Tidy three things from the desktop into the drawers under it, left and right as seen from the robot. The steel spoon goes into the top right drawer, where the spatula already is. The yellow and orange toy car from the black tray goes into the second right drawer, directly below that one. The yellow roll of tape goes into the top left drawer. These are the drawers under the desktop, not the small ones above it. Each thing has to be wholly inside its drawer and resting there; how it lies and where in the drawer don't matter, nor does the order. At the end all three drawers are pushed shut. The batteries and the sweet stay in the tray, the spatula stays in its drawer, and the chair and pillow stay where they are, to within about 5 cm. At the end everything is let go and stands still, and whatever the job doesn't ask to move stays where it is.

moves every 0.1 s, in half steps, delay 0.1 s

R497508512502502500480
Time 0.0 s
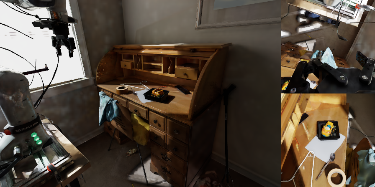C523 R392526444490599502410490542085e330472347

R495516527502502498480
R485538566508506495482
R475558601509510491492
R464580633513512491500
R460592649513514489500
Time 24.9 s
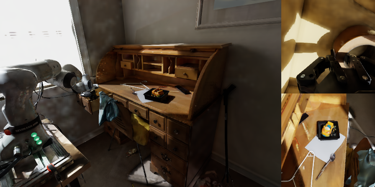C523 R367667590510597523407500538026e362559465

R509488507
R509488507
R505488508
R503490506
R500492504
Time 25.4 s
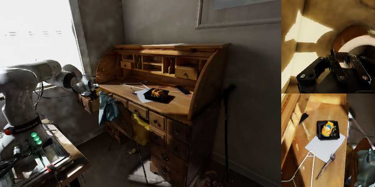C523 R368666591510597524408501538026e362559465

R500494502
R498496502
R498496500
hold
hold
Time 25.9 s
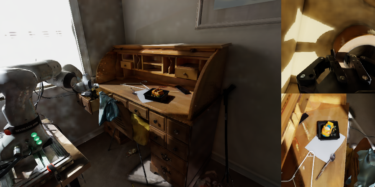C523 R368666591510596524408500538026e363559465

hold
hold
hold
hold
hold
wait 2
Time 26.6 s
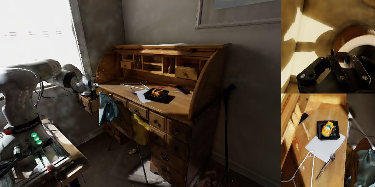C523 R368665591510597524408500538026e363558465

hold
R500500500500502500519
R500500502500502500519
R500498502500500500519
R500502500500500500512
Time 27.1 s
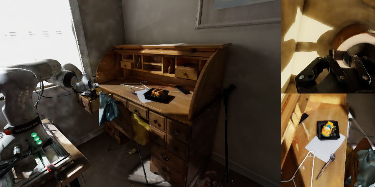C523 R368664591510596524408500539042e363557465

R500494496500506500500
R499482494500510498500
R499444494502524498500
R501408492502534496500
R505374487501546494500
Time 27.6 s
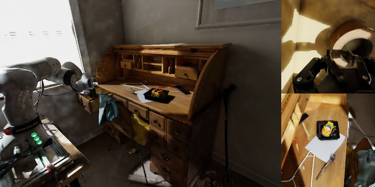C523 R367659593512596526412498547045e363550466

R506354481501552492500
R505350469501554490500
R503356455499554488500
R496384426498544484500
R488410405498534480500
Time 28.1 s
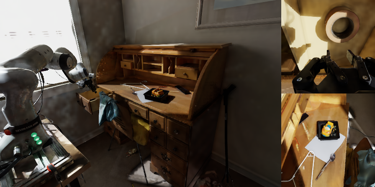C523 R366630592525594526432498573045e358523465

R475448364497518472500
R466472337498506466500
R456490316500496464500
R452494304500492464500e389370420
R450496304502490464500e386390416
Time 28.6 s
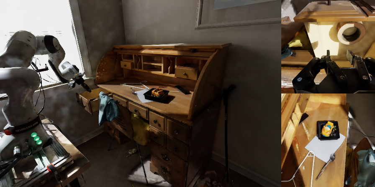C523 R359628569543587525435511575045e346504458

R452494314502488466500
R460514352503488470500
R472536386503488472500
R492572441503490475500
R506600481503490475500
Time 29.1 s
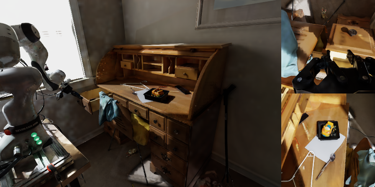C523 R352634539558576528434524571045e329495450

R519604522504492479500
R524600550504492481500
R524570572507492487500
R523542584507492491500
R521522584508492495500
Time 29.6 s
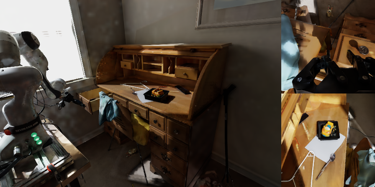C523 R358649538565571529435531570045e324505454

R519510580506492497500
R529508585506492497500
R540510592505490493500
R558514606505488491500
R576514623507488487500
